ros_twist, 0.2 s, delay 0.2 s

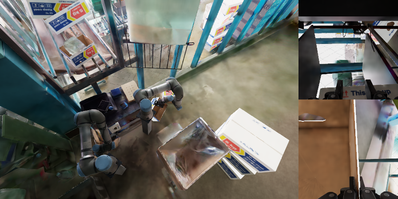R 86 -626 227, 61 39 -69, 73 5 68, 6. L 212 9 414, -7 -99 -8, 0 8 -100, 36. Camera -371 214 2070, 27 -41 -87, -84 -54 0

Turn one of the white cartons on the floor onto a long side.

right_twist: {linear: {x: -0.052, y: -0.004, z: 0.012}, angular: {x: 0.03, y: -0.22, z: 0.01}}
right_gripper: {position: 0.006}
left_twist: {linear: {x: 0.000, y: 0.000, z: 0.000}, angular: {x: 0.00, y: 0.00, z: 0.00}}
left_gripper: {position: 0.036}
